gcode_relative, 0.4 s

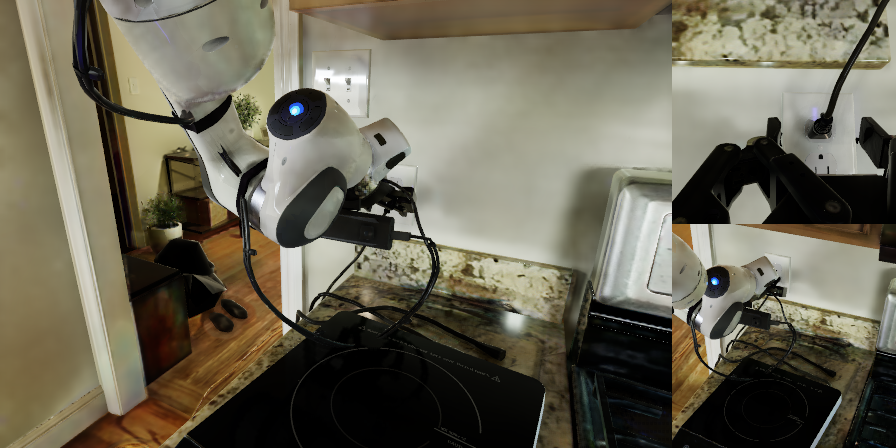R 728 -262 183, 84 -8 -53, 9 100 -1, 60. Camera 60 -442 386, 87 37 -32, 39 -92 1

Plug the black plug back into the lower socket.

G91 G1 X-24.3 Y-0.5 Z1.5 A0.3 B2.0 C0.0 S60.4
